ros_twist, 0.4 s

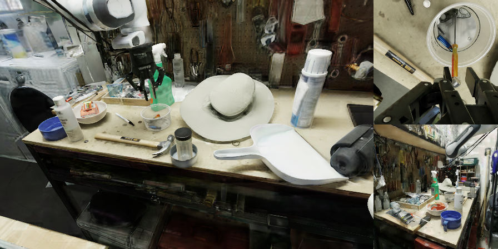R 532 -295 140, -7 -7 -99, 64 -77 1, 26. Camera -53 -614 453, 79 26 -56, 27 -96 -6

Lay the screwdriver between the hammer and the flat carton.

twist: {linear: {x: 0.000, y: -0.003, z: -0.009}, angular: {x: -0.02, y: 0.00, z: -0.02}}
gripper: {position: 0.026}
